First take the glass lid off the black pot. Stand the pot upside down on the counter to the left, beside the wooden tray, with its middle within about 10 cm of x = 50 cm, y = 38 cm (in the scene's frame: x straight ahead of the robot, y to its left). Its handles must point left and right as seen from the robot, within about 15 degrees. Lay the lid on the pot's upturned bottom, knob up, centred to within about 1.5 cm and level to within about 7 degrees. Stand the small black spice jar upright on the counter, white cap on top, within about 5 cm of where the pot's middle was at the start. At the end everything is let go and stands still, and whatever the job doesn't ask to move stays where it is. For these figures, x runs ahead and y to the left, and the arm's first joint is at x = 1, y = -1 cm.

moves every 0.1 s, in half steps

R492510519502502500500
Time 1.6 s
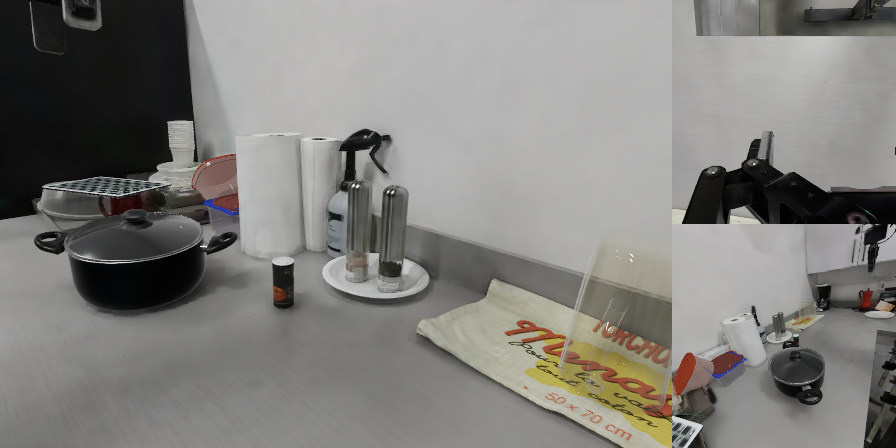C519 R451496336502599484430513570088e340413301

R483518540502504500500
R474530566504508500500
R466538585504510500500
R470538582506510497500
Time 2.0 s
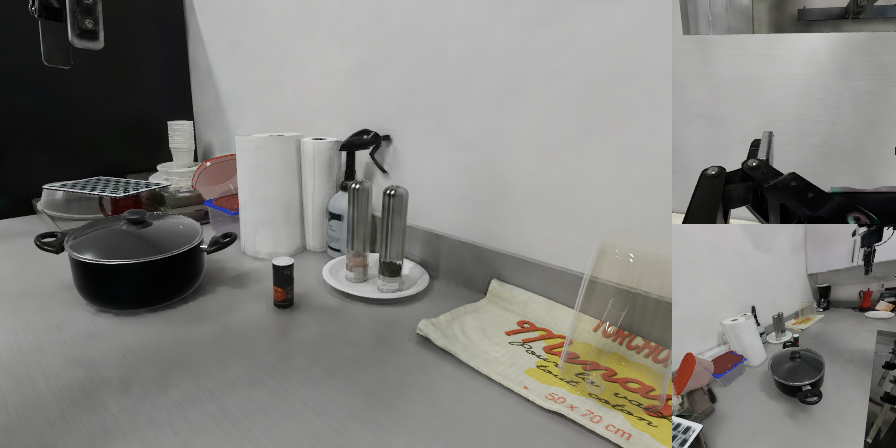C519 R447500344501599484431512572088e340413302

R470540582506510497500
R470540582508512497500
R468540587508512499500
R474532570506510499500
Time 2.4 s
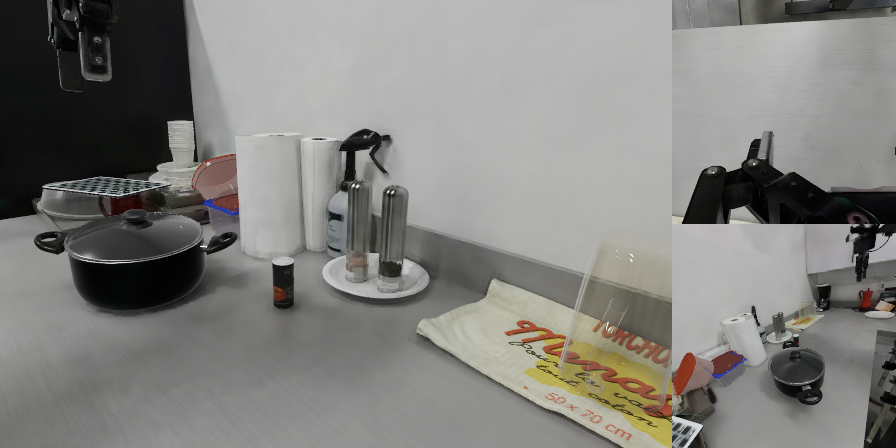C519 R443505355501599486434511574088e342413304

R475532572506510499500
R473534576506512497500
R468540585508512497500
R474532570506510497500
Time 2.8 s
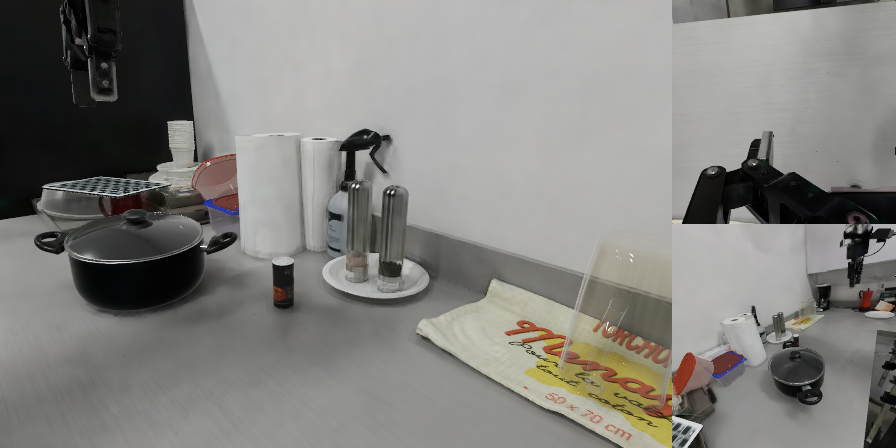C519 R439510365501599487437510577088e344412306

R472534570506510499500
R471536574508512499500
R468540585508514499500
R472532570506512499500
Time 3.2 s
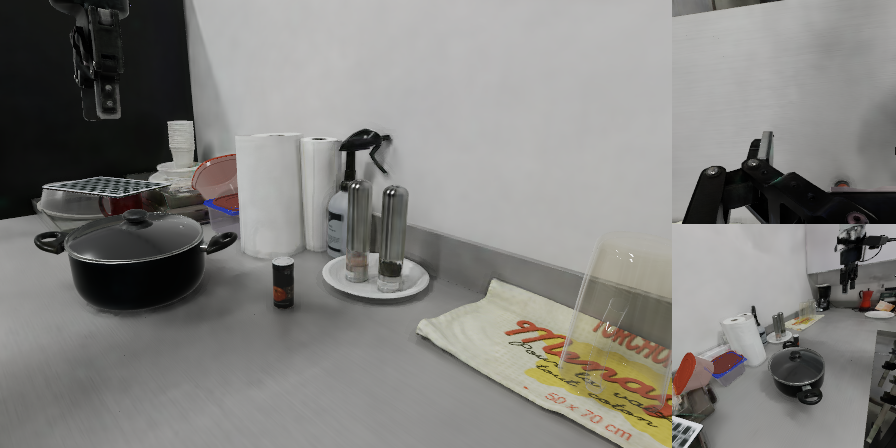C519 R435514375500599489440509580088e346412309

R473534572506510499500
R471534576506512499500
R468538585508512499500
R474530570506510499500
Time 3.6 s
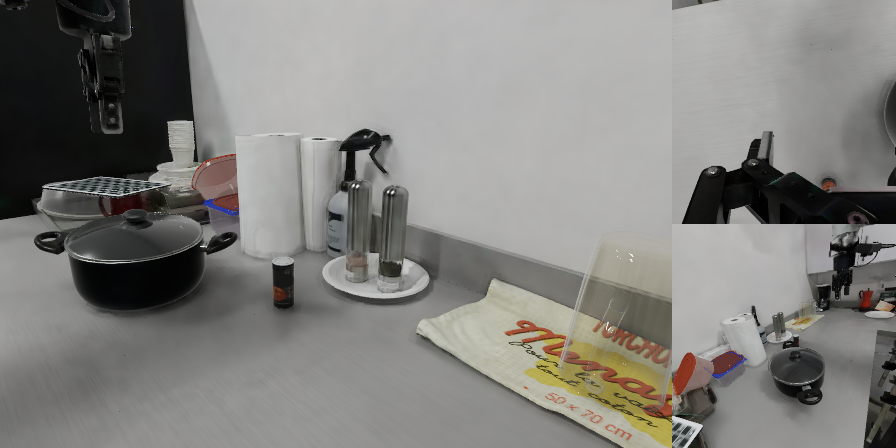C519 R431518384500600491443508582088e348412312

R473532572506510499500
R473534578506512499500
R471536588508514499500
R475528574506512499500
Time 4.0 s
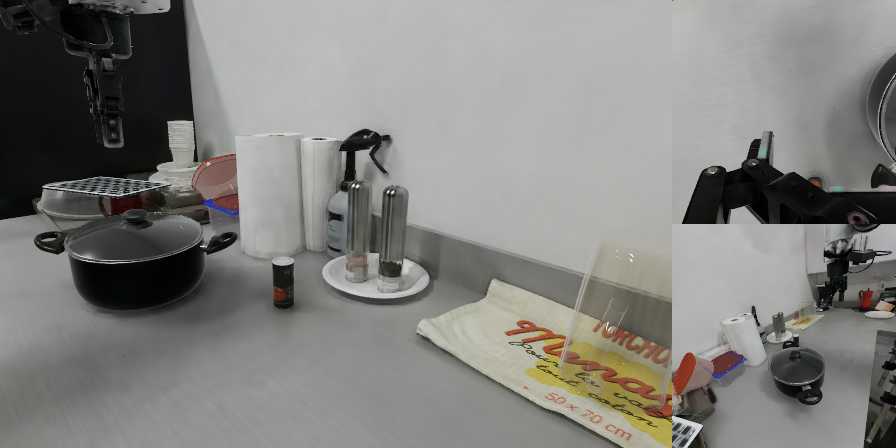C519 R426524394501600493446507584088e352412317

R475528578506510501500
R476530582506512501500
R473532592506512501500
R479526577506510501500
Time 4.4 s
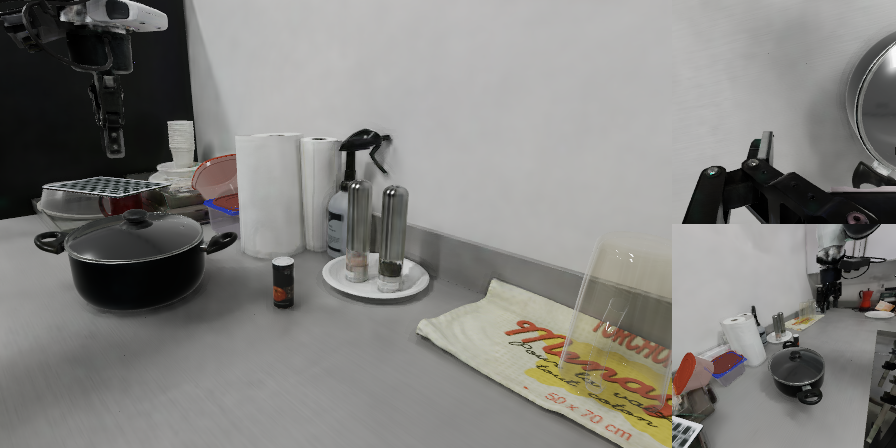C519 R422529404501600494449505586088e355413321

R476530582506510501500
R476530586506512501500
R471534594506514501500
R477528577506512501500
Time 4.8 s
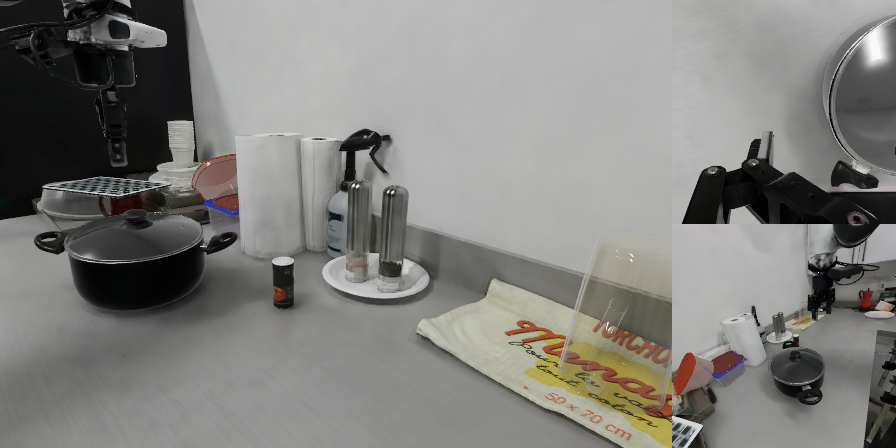C519 R418533414500600496453504588088e359414327

R476530580506512501500
R476532584506512501500
R473534592506512499500
R477528577504510500500
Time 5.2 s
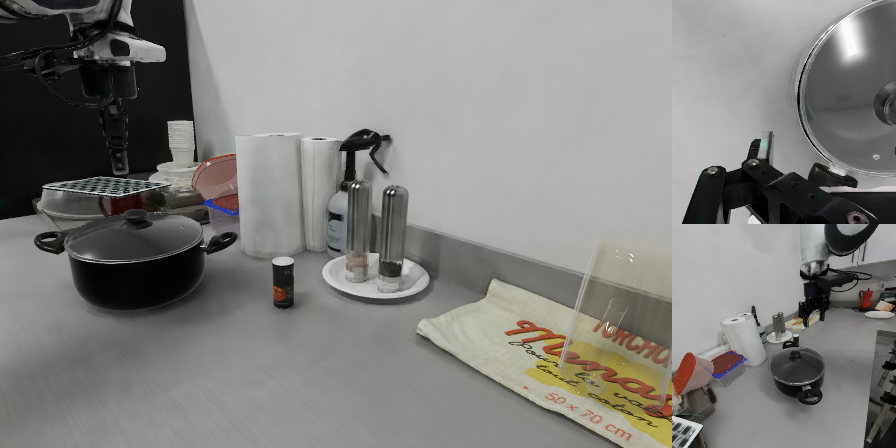C519 R414538424500600499456501590088e362416333

R478532579504508500500
R480536579502506500500
R482538583502506498500
R485536572
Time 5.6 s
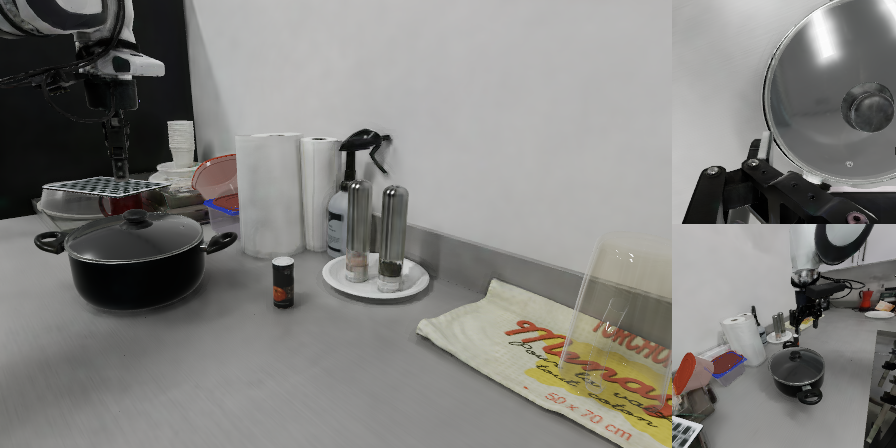C519 R409543434499600500458500591088e366419340

R490536564
R493532555
R496528549
R497522543
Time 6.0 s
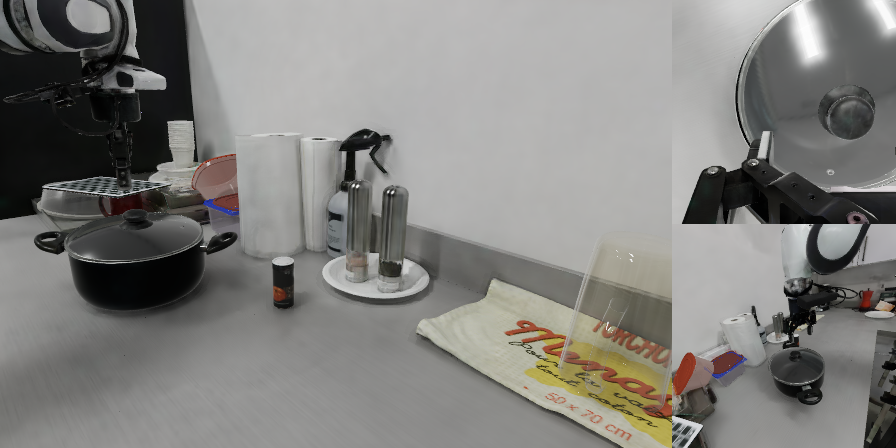C519 R407548440499600499459500591088e369422345

R498518536
R500514532
R501514528
R501512526
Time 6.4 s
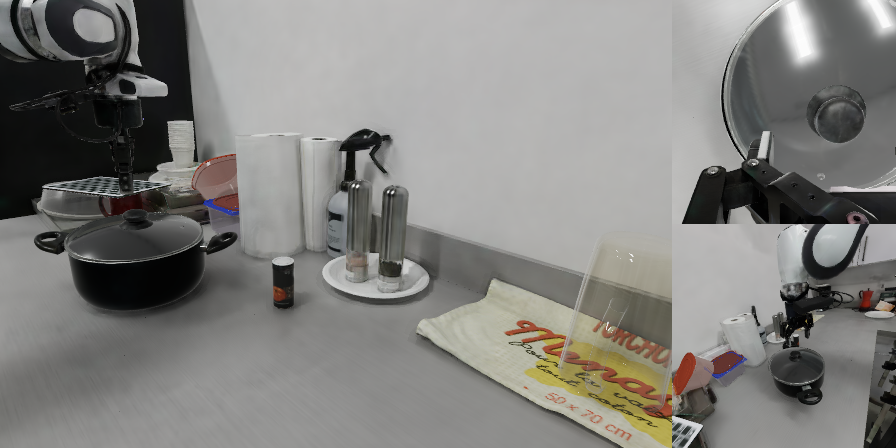C519 R406550443498600499459500591088e370424348

R501514524
R501510522
R500508520
R502504518
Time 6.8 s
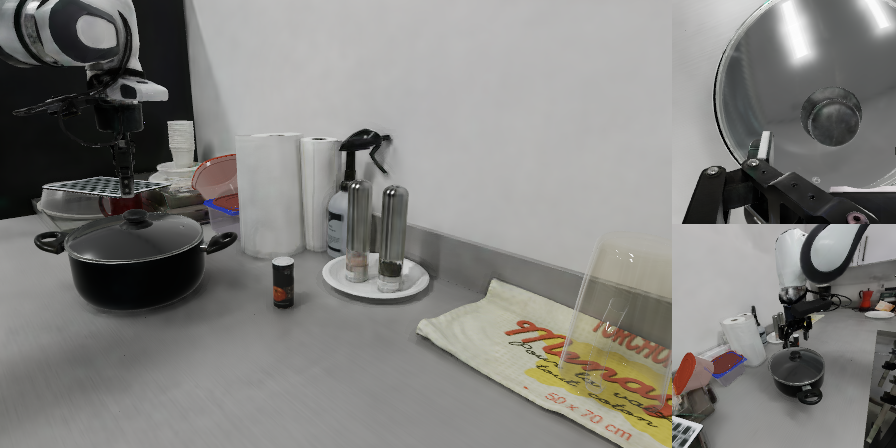C519 R405552445498600499459500591088e371425350

R504502516
R506500513
R505500511
R505498511
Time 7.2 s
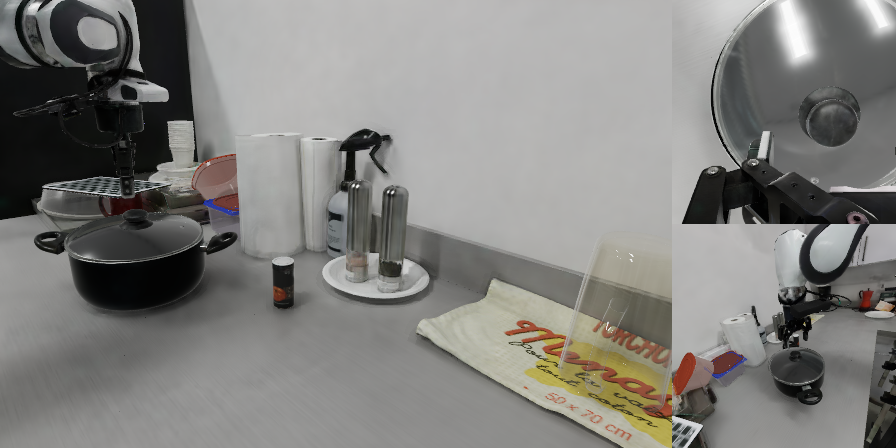C519 R405552445499600499459500591088e371425350

R505498509
R503500510
R501500506
hold
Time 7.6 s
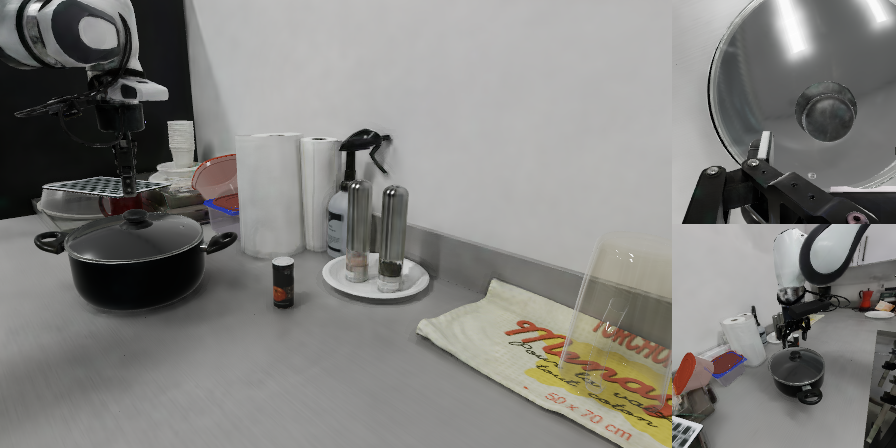C519 R406552446500600500460500591088e371425351

hold
hold
hold
R502516500500500500478
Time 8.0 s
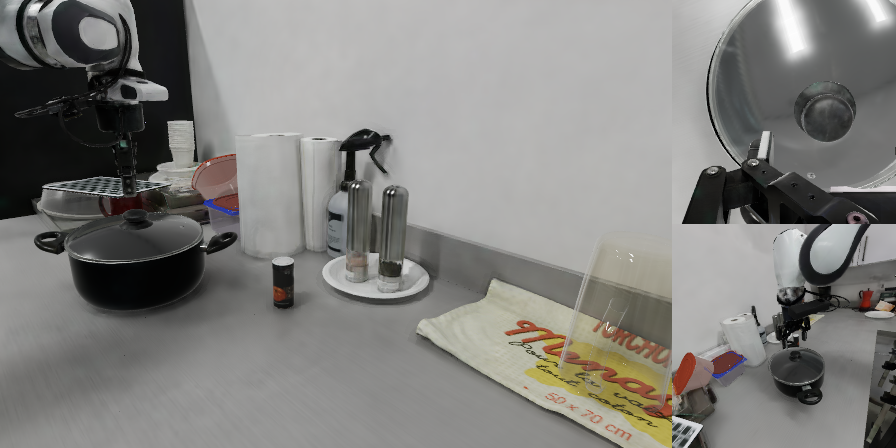C519 R406552446500600500460500592087e371425351

R502532502500500500478
R502532502500500500480
R502538502500500500490
R502536502
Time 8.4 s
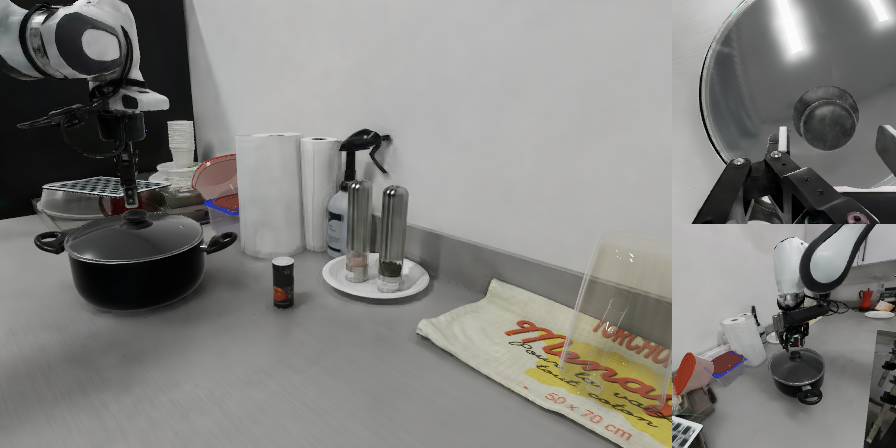C519 R406557447500600500460500591066e373427353

R504532501
R504528501
R504522501
R504518501
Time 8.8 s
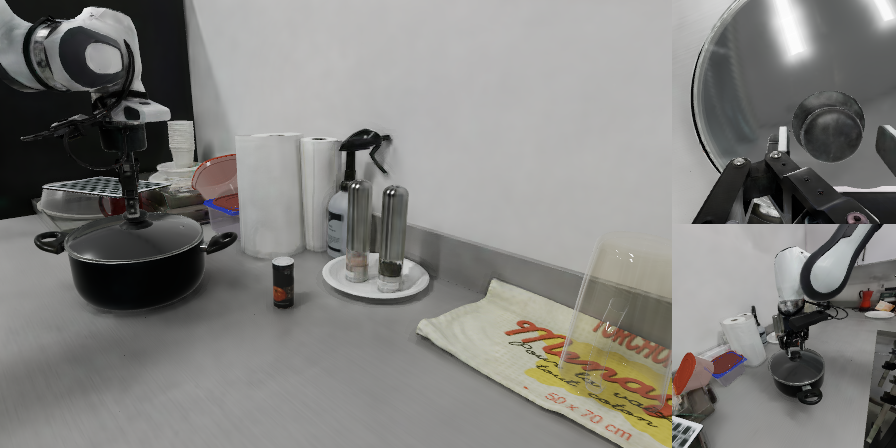C519 R406561447500600500460500591066e374429355

R504518501
R504518501
R504514501
R504510501
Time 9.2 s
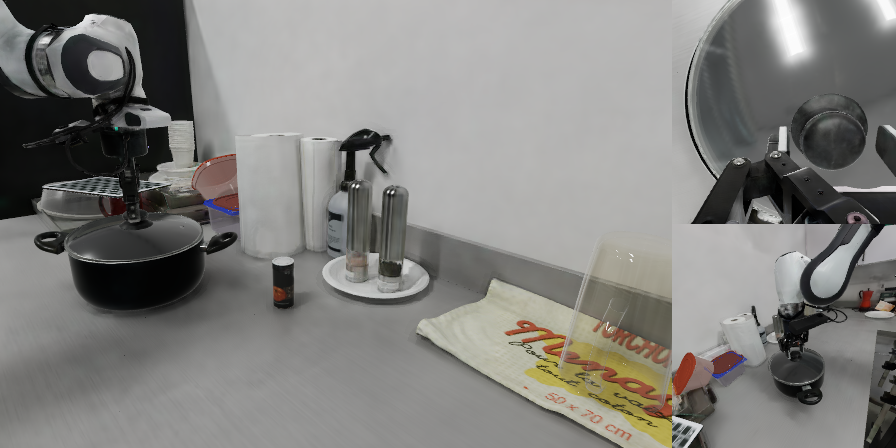C519 R405564448500600500460500591066e375430356

R504506501
R504502500
hold
R504500498
R504500498
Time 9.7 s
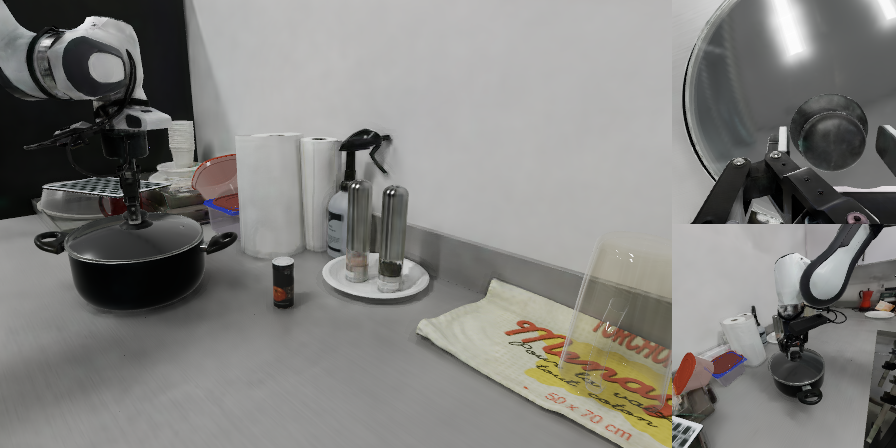C519 R406564448500600500460500591066e375430357

hold
hold
hold
hold
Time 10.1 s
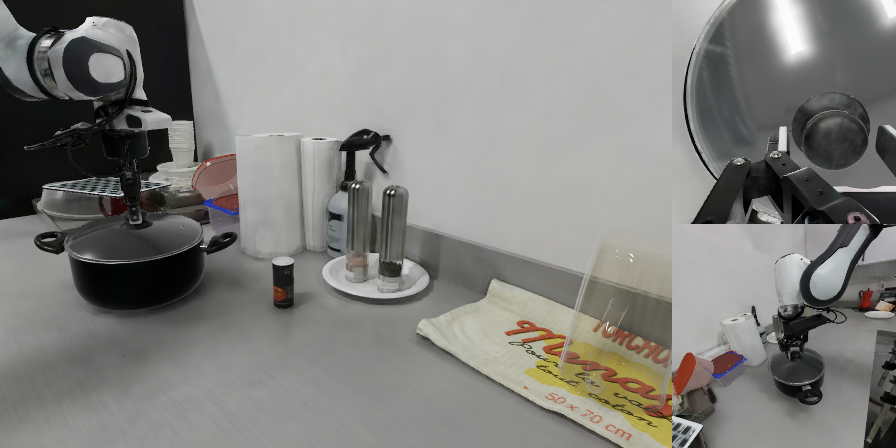C519 R406564448500600500460500592066e375430357

R500498500500500500460
R500498500500500500460
R500498500500500500460
R500498500500500500460
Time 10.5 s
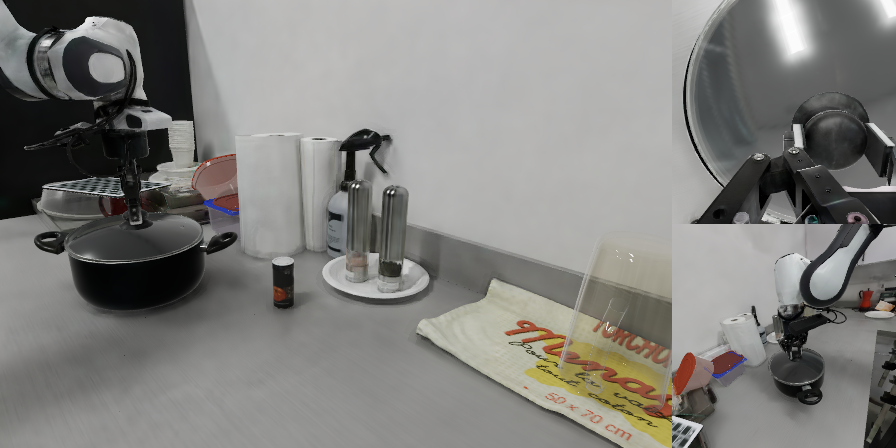C519 R406564448500600500460500591047e375430357

R500498498500500500460
R500498498500500500460
R500498498500500500460
hold
R500476498
R500452498
R510422485
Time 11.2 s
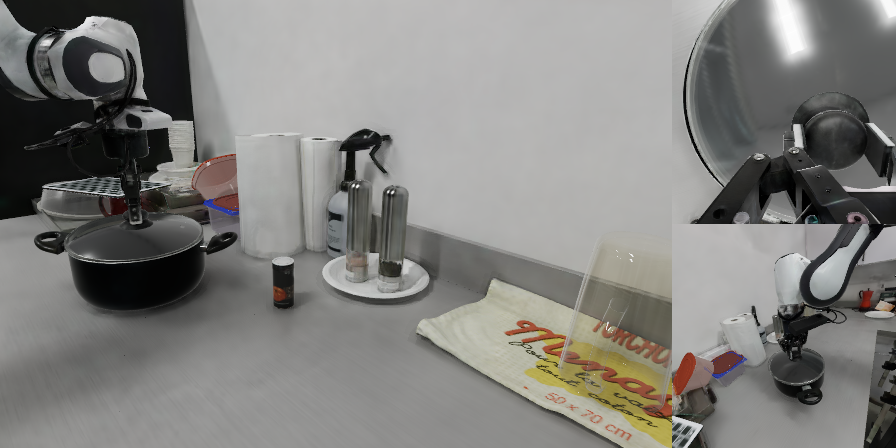C519 R406564448500600500460500591047e375430357

R520392469
R535396443
R545414422
R549438405
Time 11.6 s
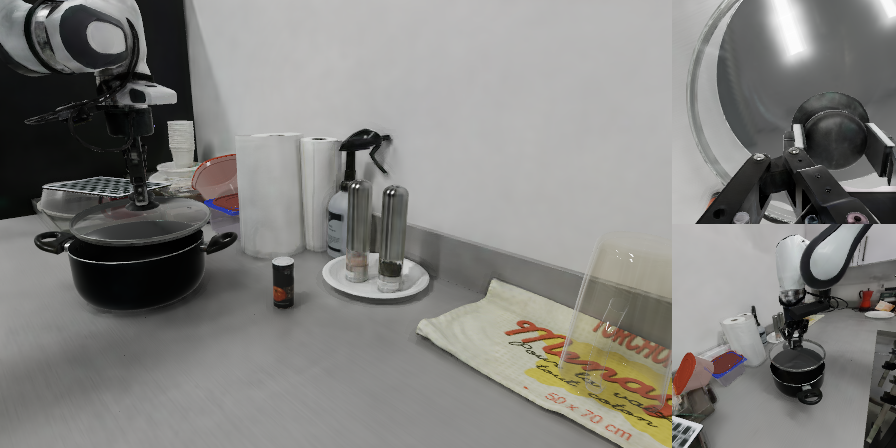C519 R413553443503600500461501592047e372425350

R530462420499496506490
R526474418499496506490
R526476420501496506490
R534476413503496506490
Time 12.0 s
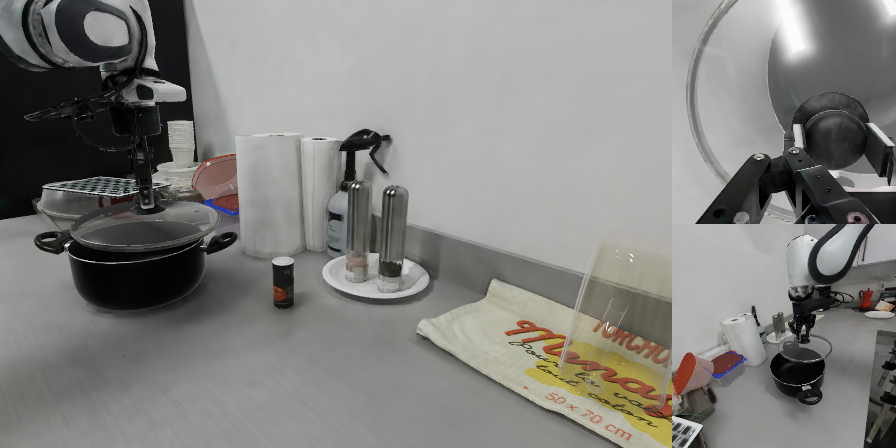C519 R419552434502600498461502592047e372423346

R526474430503496506490
R529472428504496503490
R531472428506496503490
R537474421506496503490
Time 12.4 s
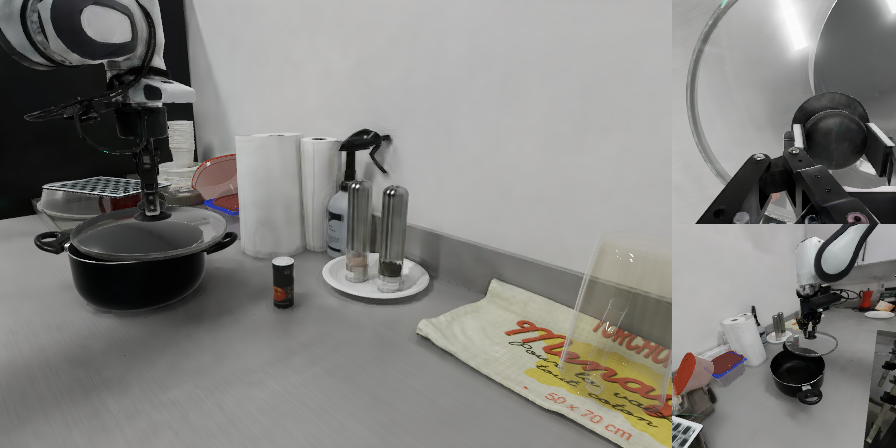C519 R426552423501600497461503592047e372421341

R528474436506496503490
R532476434506496501490
R534476431506496501490
R539476423506496501490
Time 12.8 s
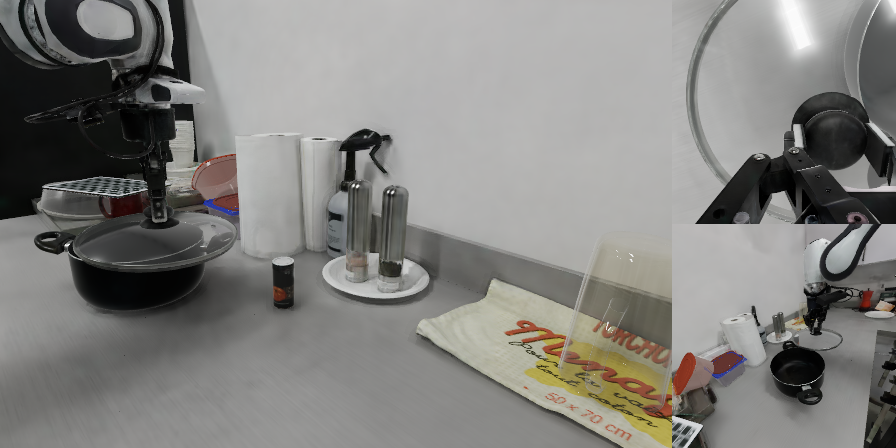C519 R433552413501600497461503592047e372420338

R529476438506496503490
R530478436508496503490
R532480434508496501490
R539484427508496501490
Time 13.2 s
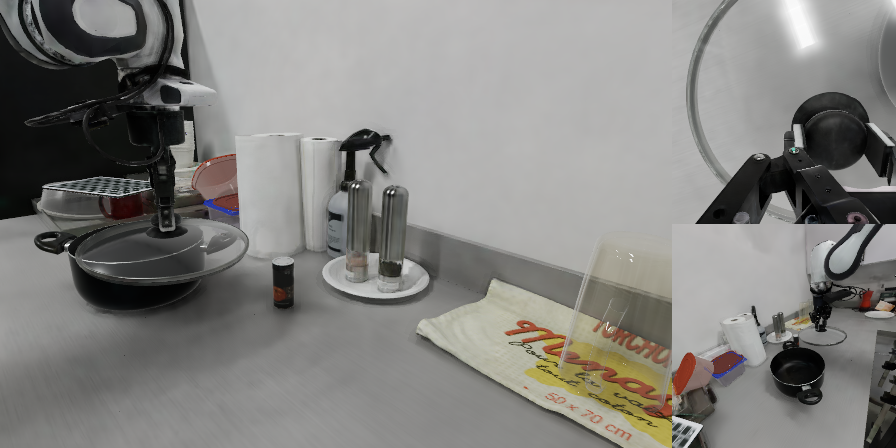C519 R439553403500600497461503592047e373419335

R529482440506496501490
R527498442506496501490
R528512446508496501490
R531528442508494501490
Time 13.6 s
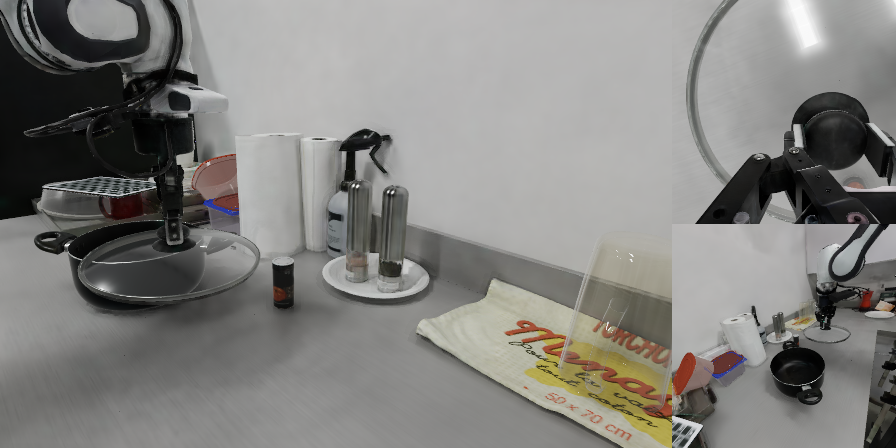C519 R445555394501600497461503592047e374419333

R526552450508496501490
R524570463506496501490
R517584476506496501490
R511564491506496501490
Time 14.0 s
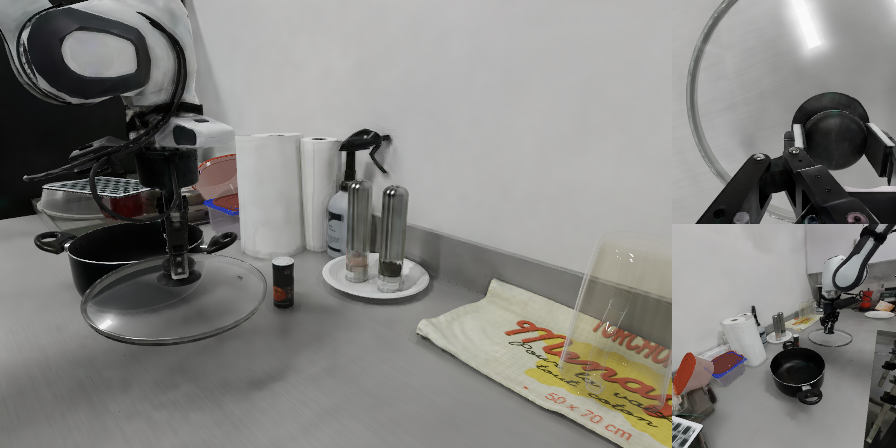C519 R448565387501600498461502592047e379421335

R508566497504496501490
R506568501504496501490
R507570505504496501490
R509560505504496501490
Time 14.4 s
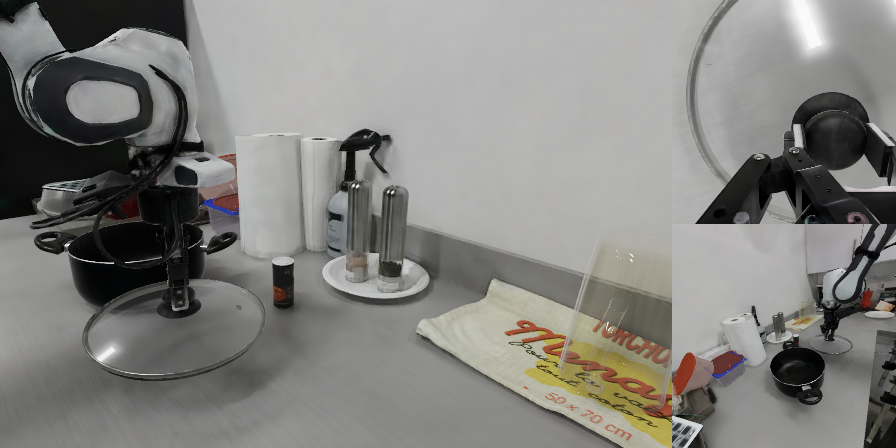C519 R447576387500600498461502592047e385426339

R513554504504496500490
R515544506
R517536506
R517528506
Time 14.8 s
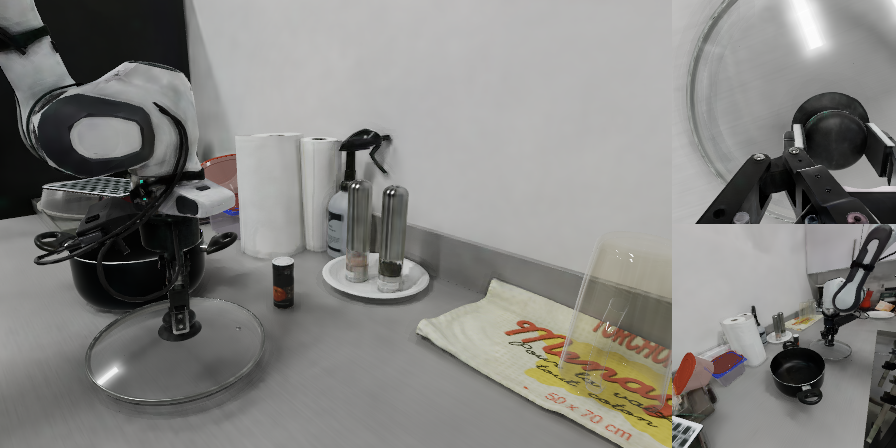C519 R447584387500600498461502592047e390430343

R515522506
R515516506
R513512506
R513512506
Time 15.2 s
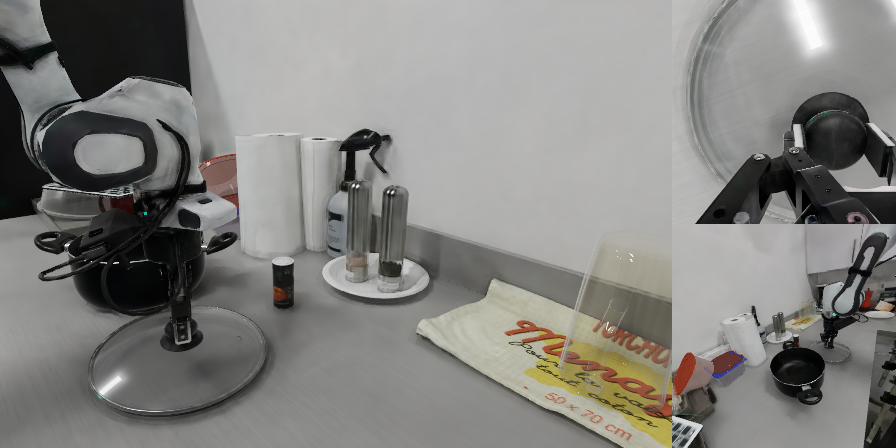C519 R447588387500600498461501592047e392433344

R513510506
R513508504
R511510505
R508510503
R508510503
R508510503
R508510503
R508510503
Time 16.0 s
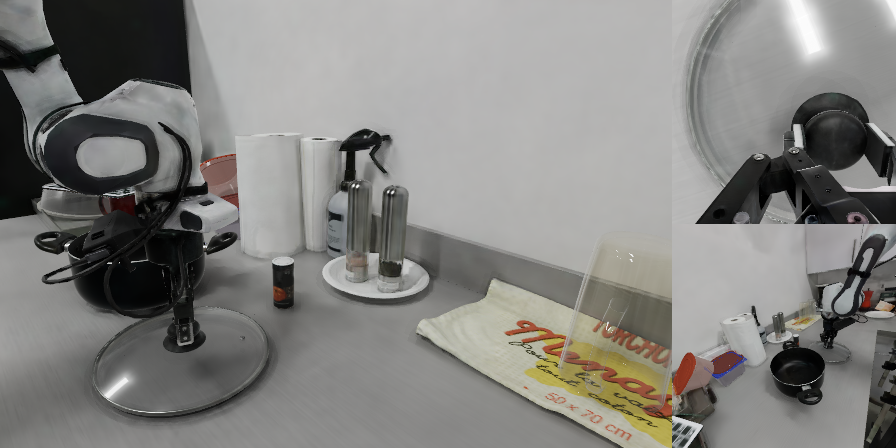C519 R448589387500600499461501592047e393433345

R508510503
R506508501
R504506501
R500504500
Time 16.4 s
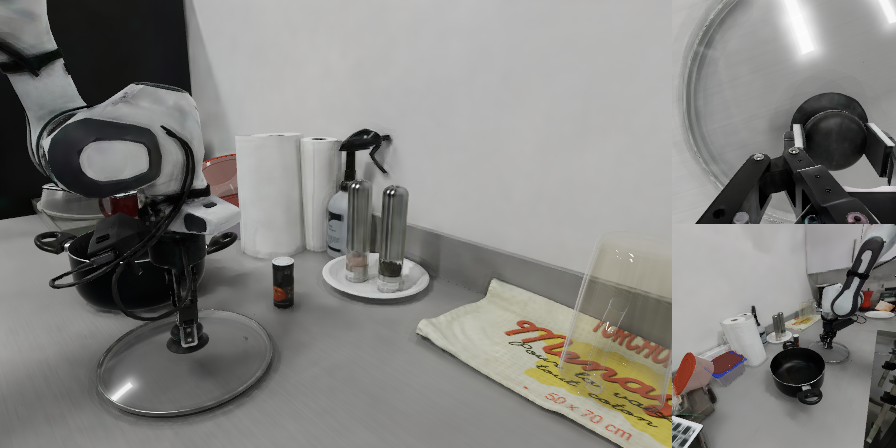C519 R449590388501600499459501591047e393434345

hold
hold
hold
hold
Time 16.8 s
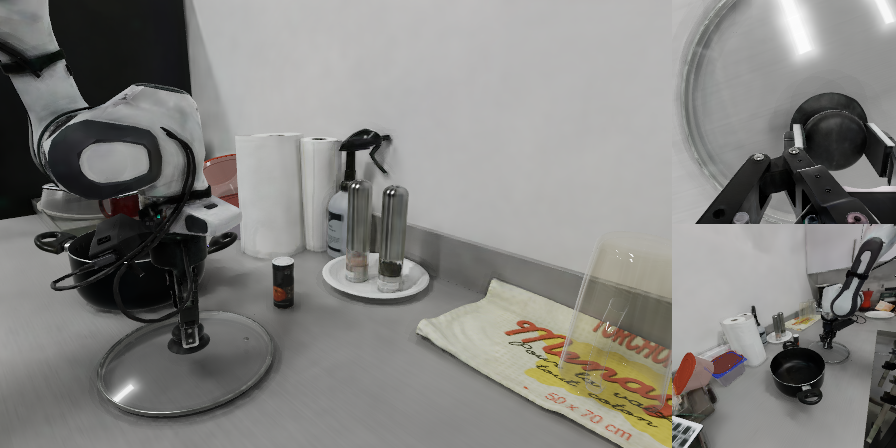C519 R449590388501600500459501591047e394434345

hold
hold
R496500500
R496498500500502502540
R496498500500500502540
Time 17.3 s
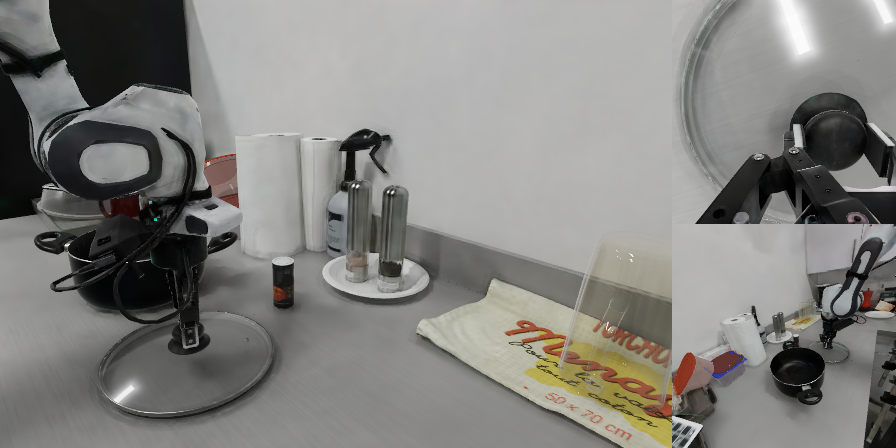C519 R449590387501600500459500591050e394434345

R496498500500500502540
R496498500500500500535
R491474505500500500526
R483452510500500500517
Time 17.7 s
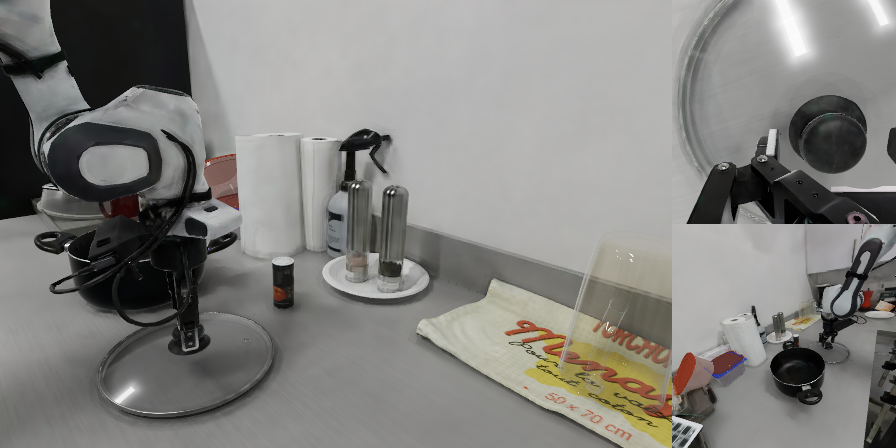C519 R449590388500600500460500591084e394434345

R470420520500500500508
R456392522
R429372531498506500500
R406364538498512498500
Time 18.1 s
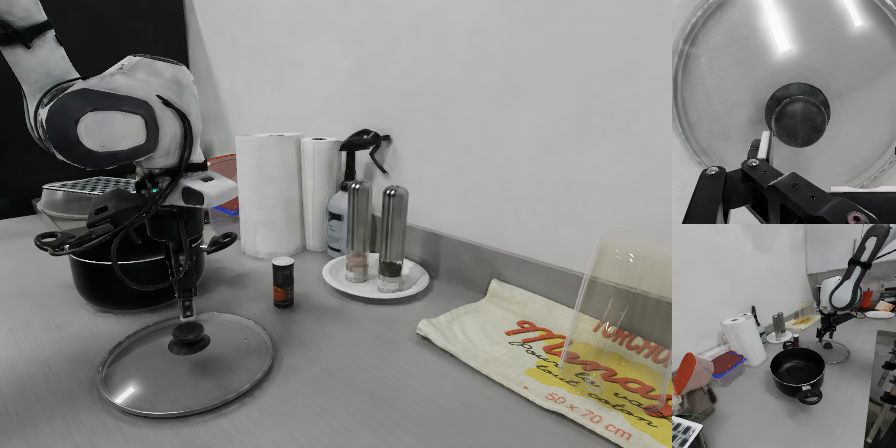C519 R446579393500600501459499591088e388429342

R392386542498514496500
R388410540498516496500
R393434533498516496500
R423458514496514497500
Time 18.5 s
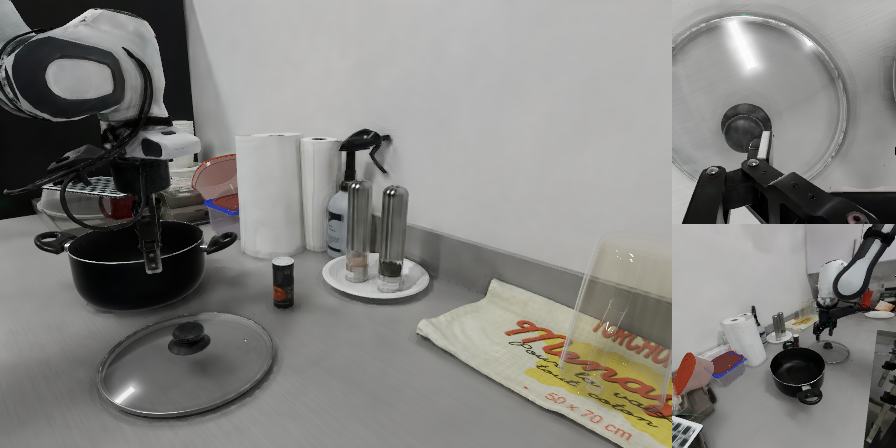C519 R432568403501600503464498593088e376422339

R429472513496514497500
R428480517495514495500
R419482526495514495500
R432482521495510495500
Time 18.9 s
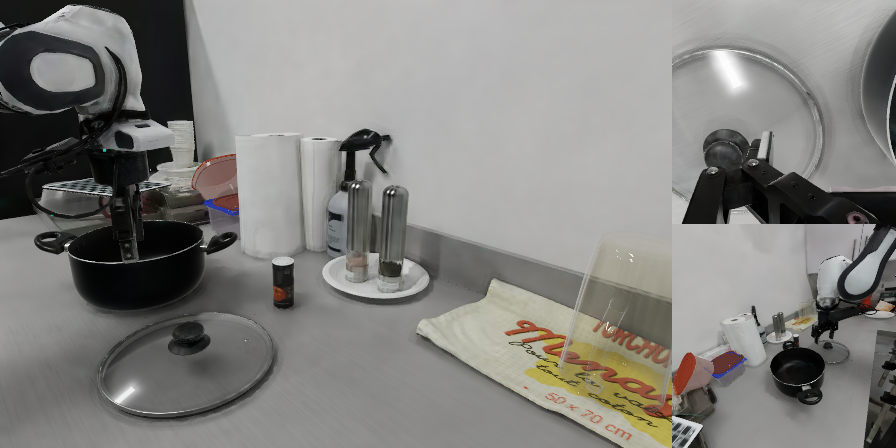C519 R422566408501600502469499595088e372420340

R430480523497512494500
R429480525497512492500
R421480530497514492500
R436482522497512492500
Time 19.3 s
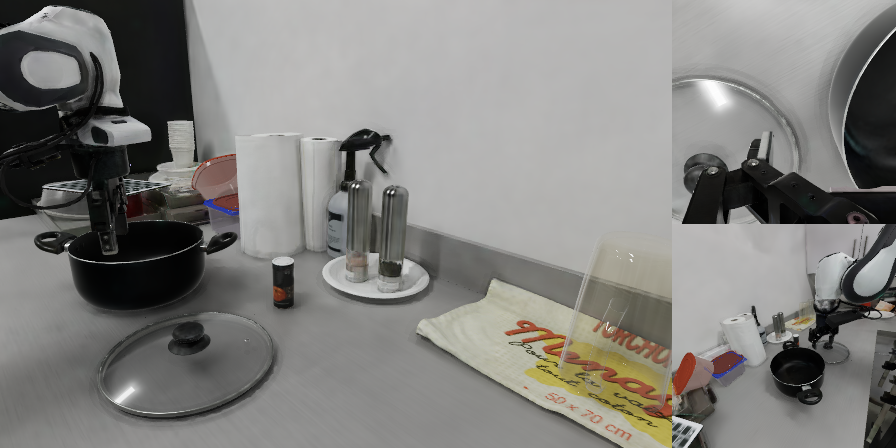C519 R412566414502600502474499596088e369420341

R434482522497512492500
R433482524497514492500
R423482530499514492500
R438482522497512492500
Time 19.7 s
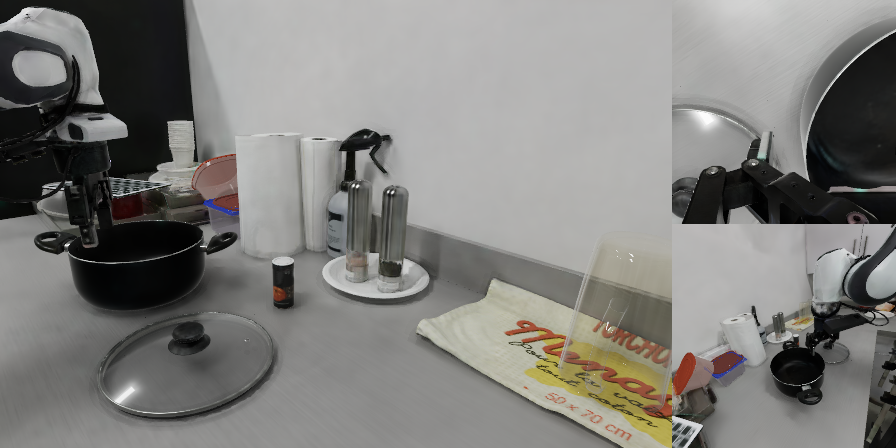C519 R402566420504600502478499598088e366420343

R436482524497512492500
R437482528497512492500
R430482535497514492500
R447482527497512492500
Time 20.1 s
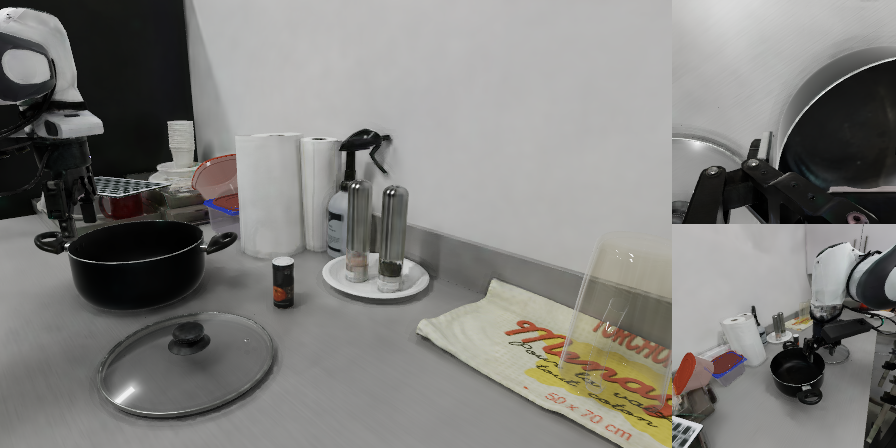C519 R392565426505600502483499599088e364420344

R443484531497512492500
R442486535497512490500
R433488543497514490500
R448492535497512490500
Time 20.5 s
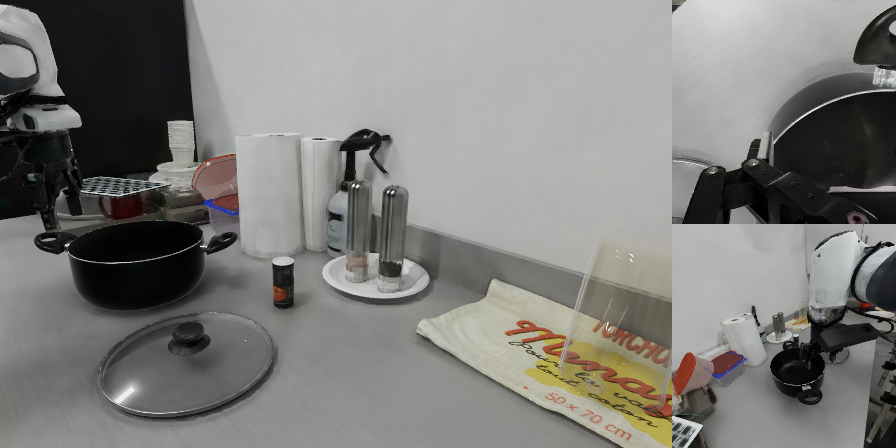C519 R382563431506600503488498599088e361420345

R444494539497512492500
R445496541495512493500
R443498543495512493500
R450498538497510492500
